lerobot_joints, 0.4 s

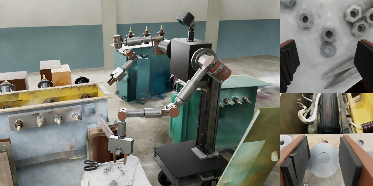R joints -11 53 5 -119 32 94 92, 514 -275 315, 77 0 -64, -1 -100 -1, 29. L joints -127 -88 104 -52 0 84 -73, 633 416 42, 13 16 -98, 78 -63 -1, 56. Camera 986 1739 978, -32 -88 -34, -94 34 0
{"right_j1.pos": -10.9, "right_j2.pos": 53.4, "right_j3.pos": 5.2, "right_j4.pos": -119.1, "right_j5.pos": 31.7, "right_j6.pos": 94.2, "right_j7.pos": 92.2, "right_grip.pos": 41, "left_j1.pos": -127.1, "left_j2.pos": -87.7, "left_j3.pos": 103.7, "left_j4.pos": -51.9, "left_j5.pos": 0.0, "left_j6.pos": 84.1, "left_j7.pos": -73.5, "left_grip.pos": 78}

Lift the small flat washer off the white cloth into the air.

{"right_j1.pos": -10.9, "right_j2.pos": 53.4, "right_j3.pos": 5.2, "right_j4.pos": -119.1, "right_j5.pos": 31.7, "right_j6.pos": 94.2, "right_j7.pos": 92.2, "right_grip.pos": 35, "left_j1.pos": -127.2, "left_j2.pos": -87.7, "left_j3.pos": 103.7, "left_j4.pos": -51.6, "left_j5.pos": 0.0, "left_j6.pos": 83.9, "left_j7.pos": -73.5, "left_grip.pos": 70}
